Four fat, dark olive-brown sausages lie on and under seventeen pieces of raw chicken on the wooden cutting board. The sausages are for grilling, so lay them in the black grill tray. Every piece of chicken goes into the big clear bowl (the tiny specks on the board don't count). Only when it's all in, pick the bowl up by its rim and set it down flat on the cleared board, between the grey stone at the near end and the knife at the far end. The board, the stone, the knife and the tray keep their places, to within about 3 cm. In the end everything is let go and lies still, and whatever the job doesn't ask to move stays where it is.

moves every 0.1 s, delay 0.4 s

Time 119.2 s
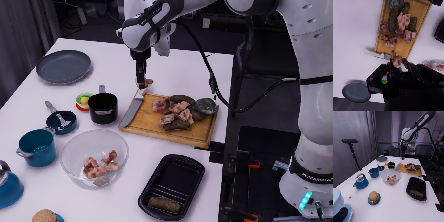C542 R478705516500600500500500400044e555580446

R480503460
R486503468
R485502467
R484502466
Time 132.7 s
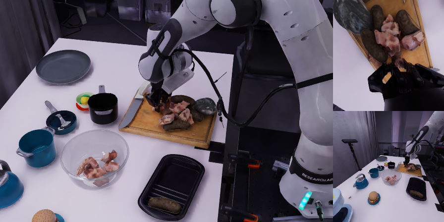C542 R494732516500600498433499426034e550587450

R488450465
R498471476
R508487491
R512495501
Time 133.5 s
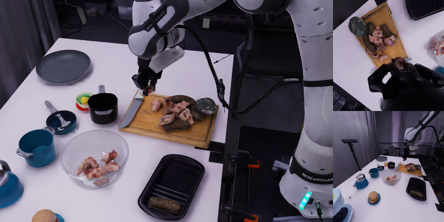C542 R486706505500600498433499426034e558574439

R500495499
R499498499
hold
R499502501
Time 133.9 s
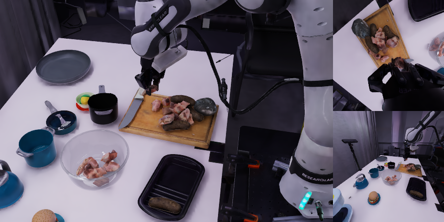C542 R488705506501600499433500426034e558573439

R499502502
R499502502
R499501502
R499501501
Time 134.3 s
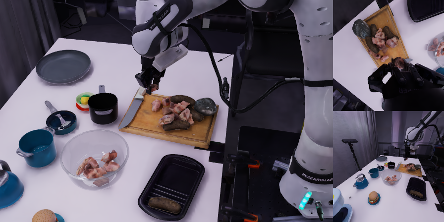C542 R488704505500600500433500426034e559572438

R499501501
R499501501
R499501501
R499501501
R499501501
R499501501
R499501501
R499501501
R499501501
R492502488
R486502474
R484502471
R482503463
R482503459
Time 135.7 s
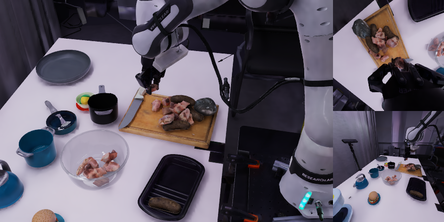C542 R488705505500600500433500426034e559572437

R483503457
R483502455
R483501454
R484499455
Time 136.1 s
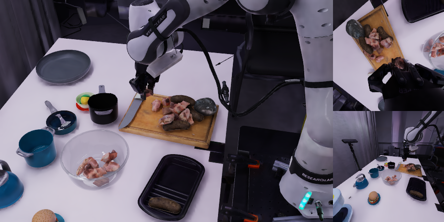C542 R482706496500600500434500425034e557572435

R484499454
R484498454
R485498455
R485498454
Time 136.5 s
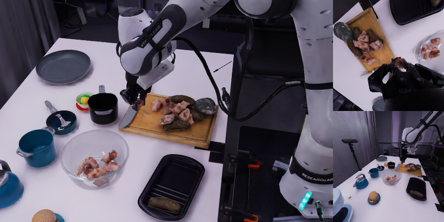C542 R475707484501600500434500425034e555573431

R484499454
R485499455
R484501455
R483502456
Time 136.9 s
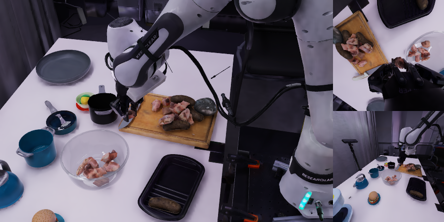C542 R469708471501600500434500425034e553573427

R483503457
R482510459
R481517461
R480521464
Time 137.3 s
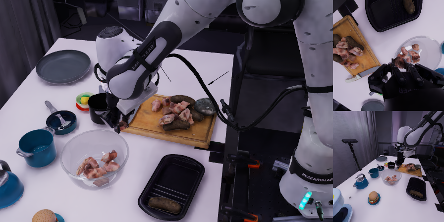C542 R463708457500600500434500425034e552573423

R482531471
R484539477
R487542482
R490547489
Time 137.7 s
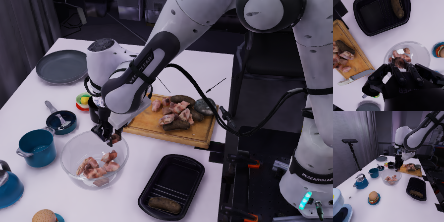C542 R458711445500600500434500425034e549575420

R492549493
R493535497
R494526498
R494517498
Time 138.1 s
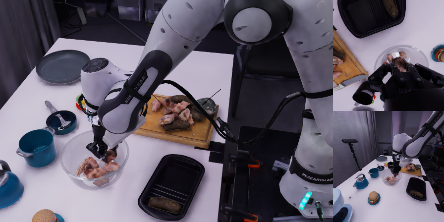C542 R456723438500600500434500425034e542580419

R494509497
R495504497
R496501497499502501515
R496500497499502501515
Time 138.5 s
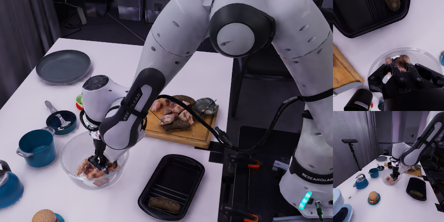C542 R455733438501600501434501425034e537586419

R497499496499501500515
R498500497499501500509
R499500498
hold
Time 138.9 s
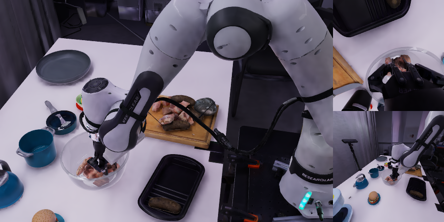C542 R454734438500600501434501425040e536587419

hold
hold
hold
hold
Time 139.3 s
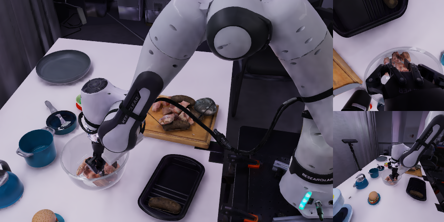C542 R454734437500600501433500426049e536587419

hold
R501485499
R501470499
R504448505500499499533
